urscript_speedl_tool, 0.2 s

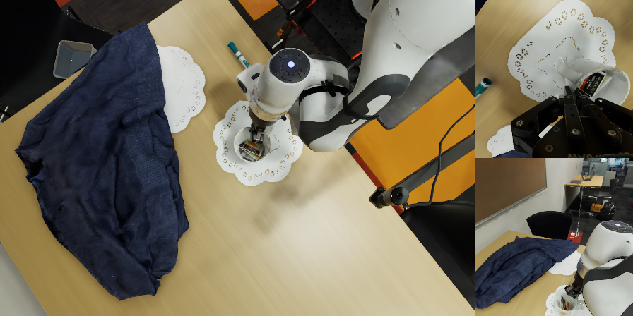R 45 1034 230, -15 98 -11, -14 -13 -98, 7. Camera 1129, 0 99 15, 100 0 0

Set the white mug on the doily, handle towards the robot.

speedl(in_tool([0.009, -0.005, 0.030, 0.02, -0.01, 0.11]), a=5)
rq_move(255)
